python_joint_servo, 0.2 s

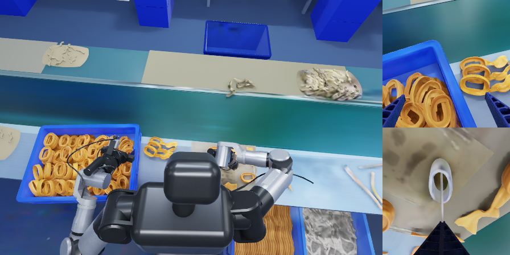R joints -62 -57 81 -112 -45 87 -128, 342 -285 50, 16 -32 -93, 90 44 0, 1. L joints 24 37 27 -142 55 59 98, 346 324 218, 79 -20 -58, -28 -96 -5, 103. Camera -83 -14 1275, 47 -1 -88, 1 -100 2
right.servo_j([-1.086, -1.000, 1.416, -1.954, -0.792, 1.520, -2.228])
right.gripper.move(0.001)
left.servo_j([0.416, 0.653, 0.466, -2.477, 0.962, 1.037, 1.702])
left.gripper.move(0.103)

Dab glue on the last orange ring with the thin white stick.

right.gripper.move(0.000)
